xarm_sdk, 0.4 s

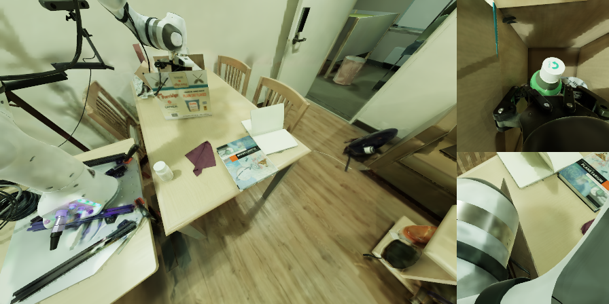R 475 367 114, -26 -8 -96, 33 93 -16, 67. Camera 342 -425 517, 32 53 -78, 86 -51 1
arm.set_servo_cartesian([474.6, 366.9, 114.1, -170.4, -12.4, 158.5])
arm.set_gripper_position(646)

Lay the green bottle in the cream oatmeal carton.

arm.set_servo_cartesian([446.1, 376.9, 89.8, -170.5, -12.5, 158.5])
arm.set_gripper_position(262)
